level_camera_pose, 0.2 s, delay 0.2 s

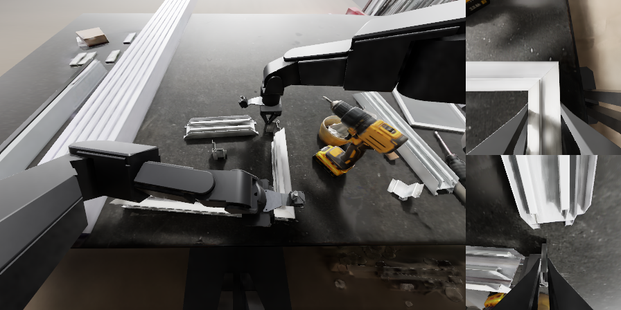R 135 425 391, 10 99 -8, 8 7 99, 9. L 99 422 70, 54 84 -6, -9 -1 -100, 37. Base. Camera 481, 0 87 50, 100 0 0
R534606348510599492508507599009 L525606268554584494491499400037 B500500500

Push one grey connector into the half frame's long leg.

R534606346510599492508508599000 L524607268554584494491498400028
